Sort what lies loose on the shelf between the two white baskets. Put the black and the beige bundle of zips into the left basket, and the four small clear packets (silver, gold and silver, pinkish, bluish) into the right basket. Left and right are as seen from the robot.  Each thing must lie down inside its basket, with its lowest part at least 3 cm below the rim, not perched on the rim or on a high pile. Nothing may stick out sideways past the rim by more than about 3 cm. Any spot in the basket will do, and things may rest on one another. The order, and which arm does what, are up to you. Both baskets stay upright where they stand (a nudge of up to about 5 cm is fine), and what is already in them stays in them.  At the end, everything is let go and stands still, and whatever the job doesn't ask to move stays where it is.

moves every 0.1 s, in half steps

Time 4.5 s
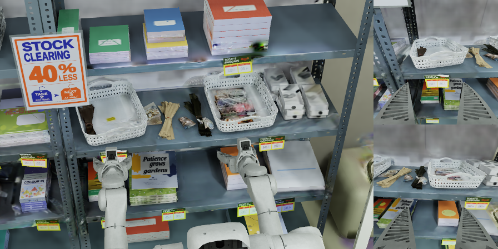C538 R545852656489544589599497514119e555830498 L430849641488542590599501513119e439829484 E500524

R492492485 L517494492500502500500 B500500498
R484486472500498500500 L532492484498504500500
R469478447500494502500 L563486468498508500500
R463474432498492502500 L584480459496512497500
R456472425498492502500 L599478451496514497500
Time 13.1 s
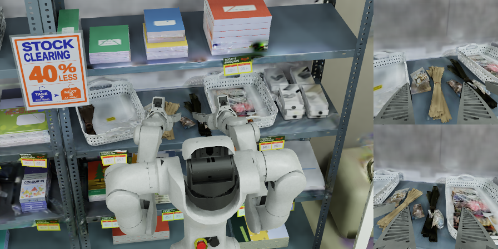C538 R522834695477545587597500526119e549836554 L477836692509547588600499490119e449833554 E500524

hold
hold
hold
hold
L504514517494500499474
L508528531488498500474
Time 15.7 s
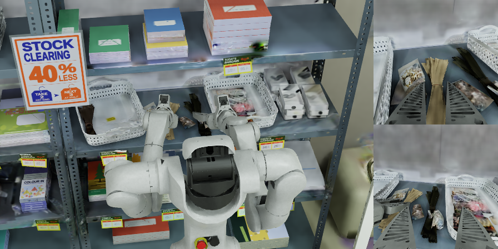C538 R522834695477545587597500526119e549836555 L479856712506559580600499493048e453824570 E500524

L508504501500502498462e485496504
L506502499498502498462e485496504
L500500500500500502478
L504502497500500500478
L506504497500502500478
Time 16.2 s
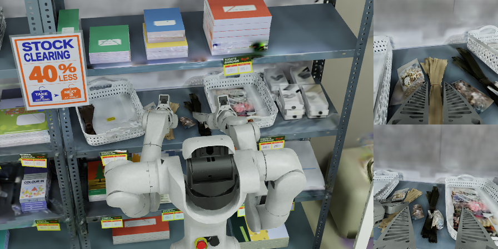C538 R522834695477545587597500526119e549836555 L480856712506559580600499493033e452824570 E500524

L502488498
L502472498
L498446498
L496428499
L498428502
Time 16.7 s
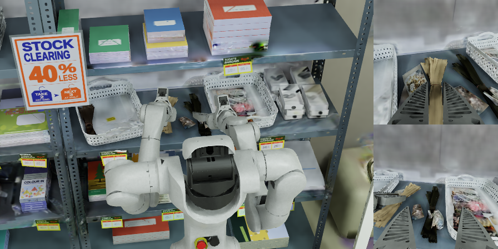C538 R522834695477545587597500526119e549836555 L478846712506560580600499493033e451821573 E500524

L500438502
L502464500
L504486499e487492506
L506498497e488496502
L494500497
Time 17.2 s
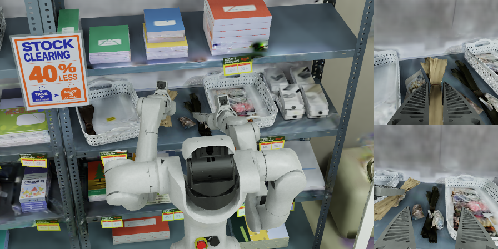C538 R522834695477545587597500526119e549836555 L478840712507559580600498493033e450819576 E500524

L502500498
L504500499
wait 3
L484492500498498500490
L466482501500494500490
L415470505499486504490
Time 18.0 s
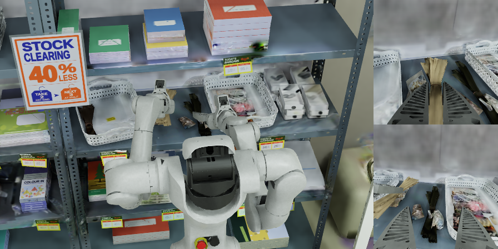C538 R522834695477545587597500526119e549836555 L476838712506560580600497494033e444817577 E500524

L390462505500480502490
L360468507499476504490
L360478505500476502490e450482499
L354492503500474502490
L358502503500474500490
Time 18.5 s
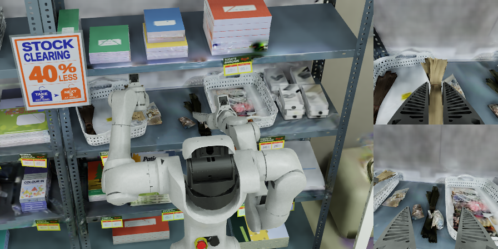C538 R522834695477545587597500526119e549836555 L444833713490561579599499514033e431813577 E500524

L370530503500476500490
L374554503500476500490
L399578501498480500490
L415588499498484500490
L446574499500490500490e465504473
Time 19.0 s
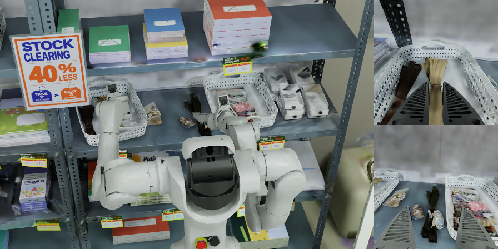C538 R522834695477545587597500526119e549836555 L421848714478561576596498529033e424814573 E500524

L464556497e471500478
L474528497500496502518
L488512498500498500518
L494502499500500500516
L496500499
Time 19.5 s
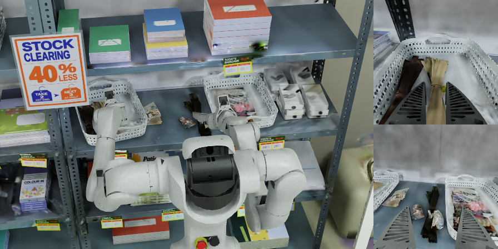C538 R522834695477545587597500526119e549835555 L417854713477561575595499530048e421814570 E500524

hold
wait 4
R483504510500496500500 L500480502
R467506520500494500500 L502462502
R430506541498488500491 L502430500504500501500
R404508556498484500491 L504410501508502501500
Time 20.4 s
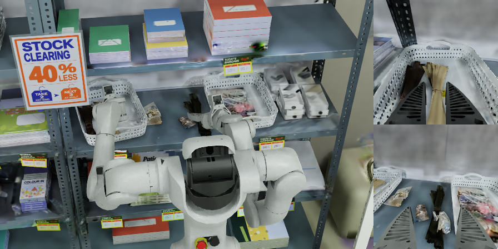C538 R513838700473547584595499530111e547833560 L417845713476560576595499530048e421813572 E500524

R388506568498482500487 L504422501508502503500
R383506573496480499492 L502442498508500503500
R379506576496480499488 L502470498
R381502577498480500492 L502490498e488492498
R379504574498480500488 L503500496e486492498
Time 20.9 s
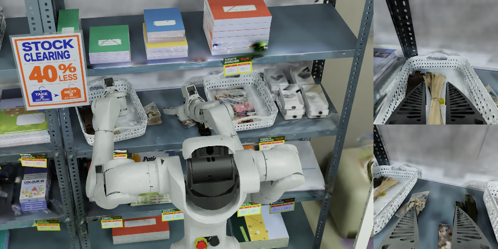C538 R485844717461551576589500546090e541823578 L418836713476556579595499530048e421812572 E500524

R383504575498482500493 L494498499
R399518563500486500494
R414528553500490500500
R436524526
R447508505
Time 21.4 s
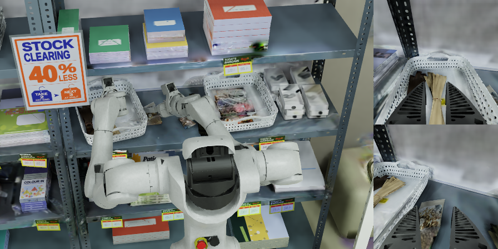C538 R465852728455553572585500553082e534810589 L417835713476556579595499530048e420812572 E500524

R468498500
R486494500e506500503
R496490503e510502503
R503490506
R499490504
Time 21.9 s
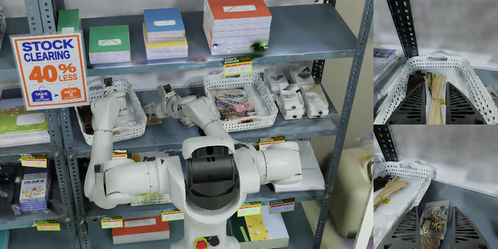C538 R462853728455553572585500553082e533809590 L417835713476556579595499530048e420812572 E500524

R500492502
R500492502
R500494502
hold
hold
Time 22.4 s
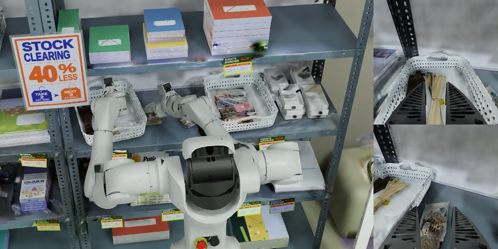C538 R462852728455552572585500553082e533809590 L417835713476556579595499530048e420812572 E500524

hold
hold
R497510504500504500500
R493520509500508500500
R488522511
R492520511
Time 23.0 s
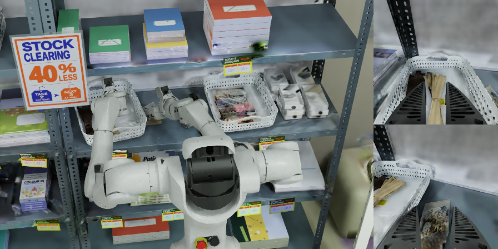C538 R461856730457553573586500551082e531808590 L417835713476556579595499530048e420812572 E500524

R499512510
R499506506
R499500504500500500460e511500508
R502498502500500500460e511502508
R509498505502502498474
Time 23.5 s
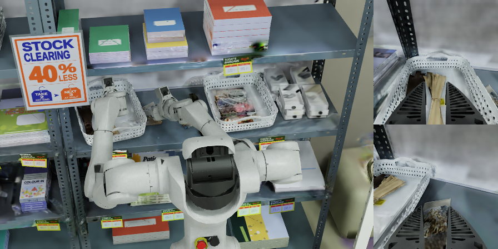C538 R460857731457553573586500551060e532807591 L417835713476556579595499530048e420812572 E500524

R504498503500500500478
R500500500500500500478
R504502501500500500478
R508490503
R512480504
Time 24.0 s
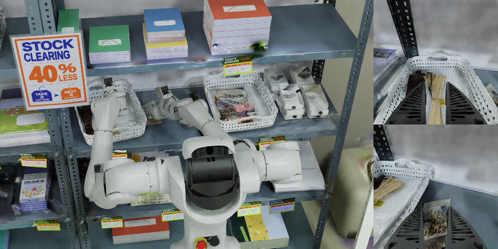C538 R461855731457552574586500551060e532807592 L417835713476556579595499530048e420812572 E500524

R520468503
R526456503
R524458503
R518464502
R508478501
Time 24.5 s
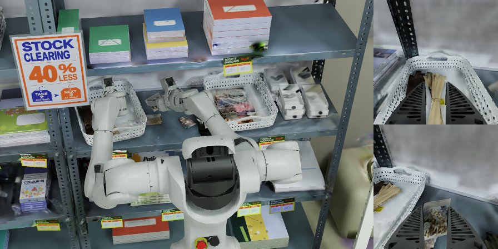C538 R466847733457552574586499550060e535807593 L417835713476556579595499530048e420812572 E500524

R500490498e511498508
R497498496e509500505
hold
hold
R496500497
hold
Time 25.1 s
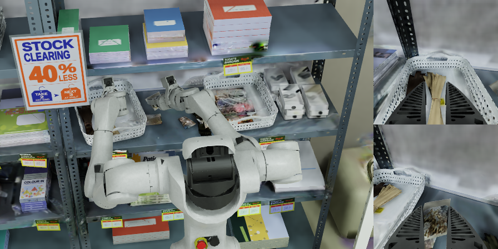C538 R466846733457552574586500550060e536807594 L417835713476556579595499530048e420812572 E500524

hold
hold
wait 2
R520492503500502500490
R539486507502504500490
R580478517504510503490
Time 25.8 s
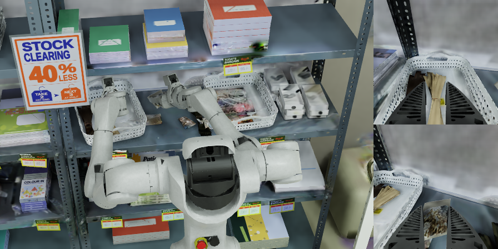C538 R471843734458551575587499549060e538808594 L417835713476556579595499530048e420812572 E500524

R610478521504514503490
R632474526502516502490
R638472525502516502490
R640470527504516501490
R638474525504516501490
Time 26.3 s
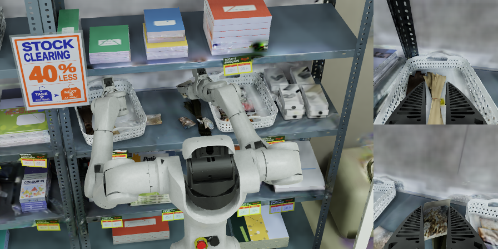C538 R502834741468548582593499537060e550813595 L417835713476556579595499530048e420812572 E500524

R642482525502516502490
R642490525500516502490
R642510527498516500490
R638526527498516498490
R600568520494512497490
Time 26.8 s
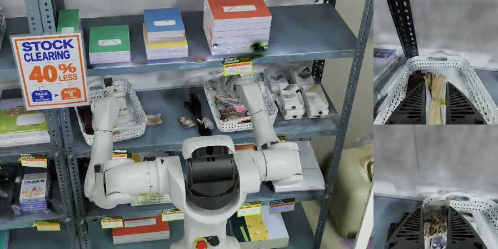C538 R535836747478549585597500525060e560814596 L417835713476556579595499530048e420812572 E500524

R565602513492508499490
R538594505494504499490
R528570504
R516536502498502498518
R508518499498500498518
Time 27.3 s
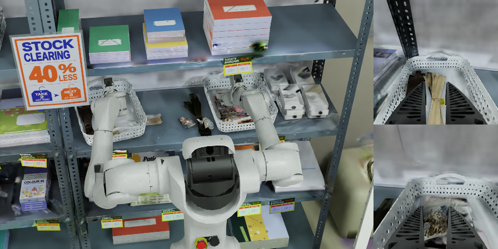C538 R542852749480552583597500523067e562815595 L417835713476556579595499530048e420812572 E500524

R504504499500500498516
R504500501
R504500501
R504500501
hold
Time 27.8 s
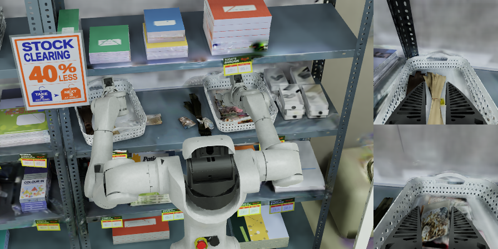C538 R542852749481552583597500523075e562815595 L417835713476556579595499530048e420812572 E500524

hold
hold
R498480498
R494460497
R476428487502498502500
R458402480504496503500
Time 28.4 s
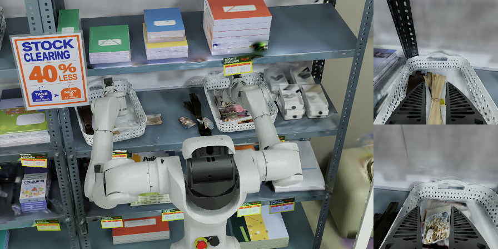C538 R539843747481551584597499523075e561815595 L417835713476556579595499530048e420812572 E500524

R422414463506494503512
R396438450507492505512
R376482435507488505517
R372510432507488505512
R376530433507488505509
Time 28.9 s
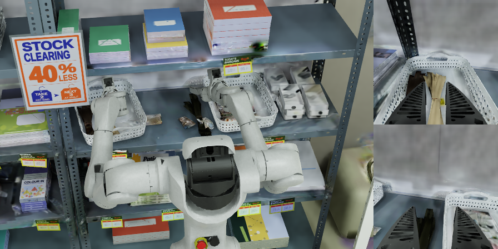C538 R513833734473544585595499531096e553821587 L417835713476556579595499530048e420812572 E500524

R380538435507490505500
R384548436508490503500
R386548436509490505500
R391550439507490505500
R395554439505492505500
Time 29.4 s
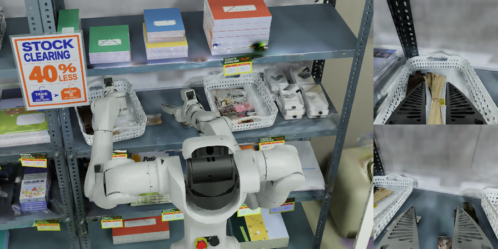C538 R484843719464536586592499539098e547829571 L417835713476556579595499530048e420812572 E500524

R414560450504494503500
R431566460
R447548473
R452524479
R459508486
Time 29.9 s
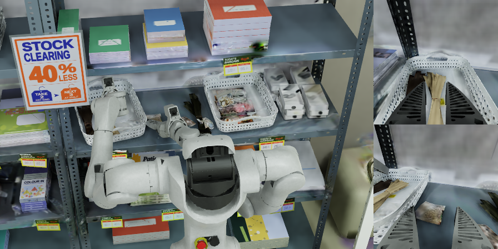C538 R468854712462535586591500541098e541830564 L417835713476556579595499530048e420812572 E500524

R463504489
R479500493
R492496499
R500496502
R500496502
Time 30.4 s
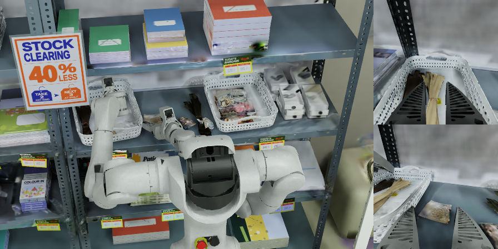C538 R465855710462535586591500541098e539830563 L417835713476556579595499530048e420812572 E500524

R500496502
R500496502
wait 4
R497502504
R495506507502502500500
R495506509
R493506507500504500500
R495502505
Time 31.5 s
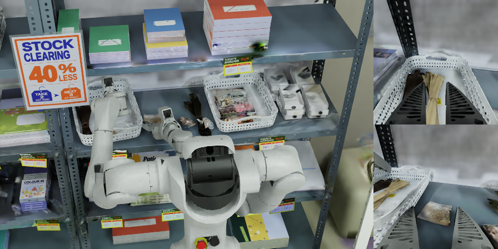C538 R464856712464535587592500539098e538829565 L417835713476556579595499530048e420812572 E500524

R496504503e509500511
R497508506e512500514
R501512510
R497512508
R496512501
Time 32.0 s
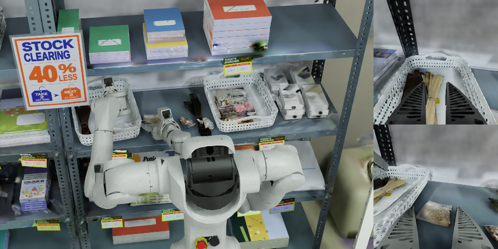C538 R464858714465534587592499538098e538828567 L417835713476556579595499530048e420812572 E500524

R494512497
R494510497
R497512496
R497516496e512504504
R497518496e513504506
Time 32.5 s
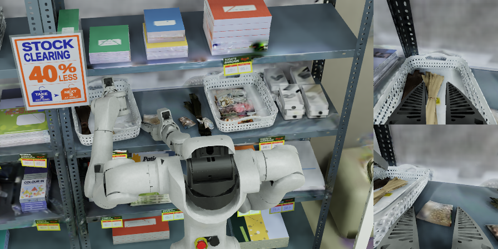C538 R463858714464533587592499538098e539828567 L417835713476556579595499530048e420812572 E500524

R501522496
R500500500500500500500
hold
hold
R500504498
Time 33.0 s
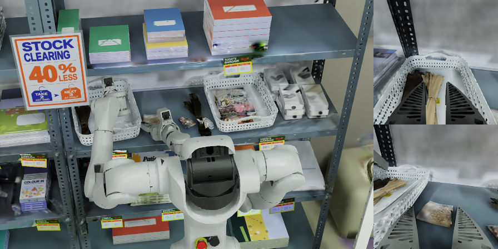C538 R463858715464533587592499538098e540828568 L417835713476556579595499530048e420812572 E500524

R500502498500500500496
hold
R498500500500500500490
R500500500500500500490
R500500500500500500490
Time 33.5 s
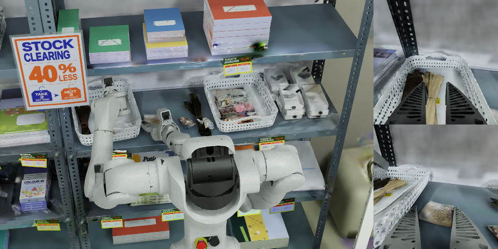C538 R463858715464533587592499538083e540828568 L417835713476556579595499530048e420812572 E500524

R500500500500500500490
R500500500500500500490
R500500500500500500490
R500500500500500500495
R500500500500500500495
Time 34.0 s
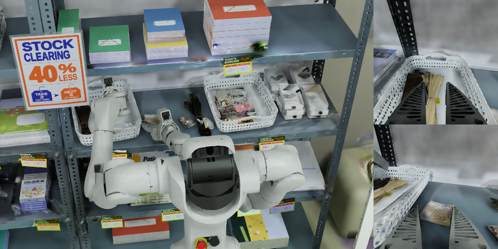C538 R463858715464533587592499538078e540828568 L417835713476556579595499530048e420812572 E500524

R506490501500500500495
R512480504500500500505
R523462507
R535448511
R533448509
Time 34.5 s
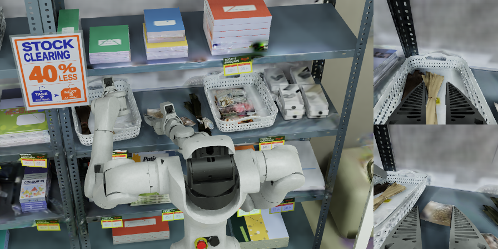C538 R467850715464533587592499538078e542829569 L417835713476556579595499530048e420812572 E500524

R527456508
R517476506
R509490505
R504498503
R504498503
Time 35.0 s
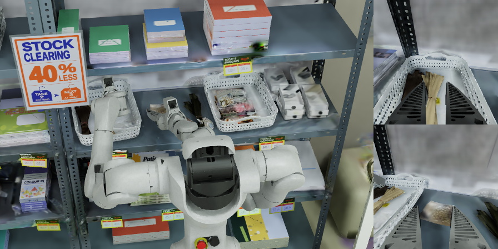C538 R470846716464533587592499538078e544829570 L417835713476556579595499530048e420812572 E500524

hold
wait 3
R520494505498500500500
R541488508496502499500
R579478515492506497500
R603470518490506497500
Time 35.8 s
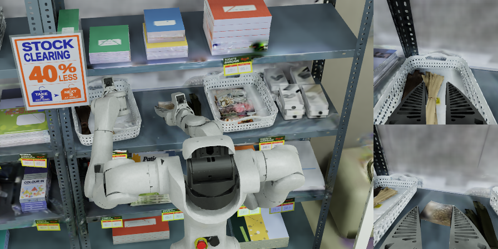C538 R481843718467537587593500536078e547829572 L417835713476556579595499530048e420812572 E500524

R622462524490508497500
R630462526491508495500
R632462526489508494500
R632464526489508494500
R634472526488508496500
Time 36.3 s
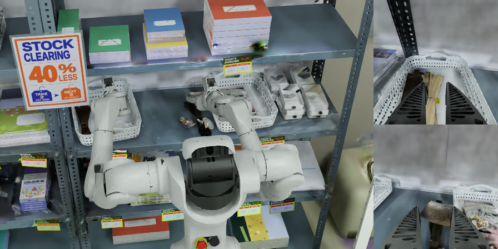C538 R514835725474547585596501529078e556825582 L417835713476556579595499530048e420812572 E500524

R636484526488508496500
R638500527489510494500
R638512527489510494500
R594556519492506497500
R551594511496504497500
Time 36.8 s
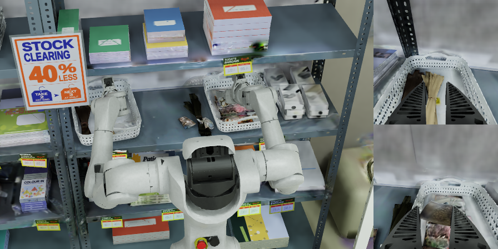C538 R542839731480553582597501523078e567821589 L417835713476556579595499530048e420812572 E500524

R518598500
R509580495e520518474
R504544497498500498518e516510486
R504524497498500498518
R500510498500500500513
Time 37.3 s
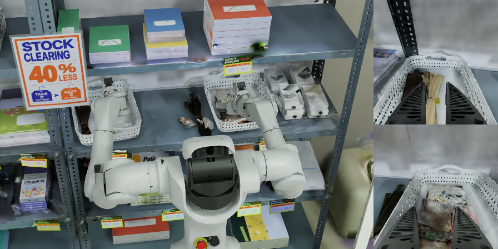C538 R544851731481555582597500522094e570824584 L417835713476556579595499530048e420812572 E500524

R498506500
R498508498
R498506498
R496506497
R496504497
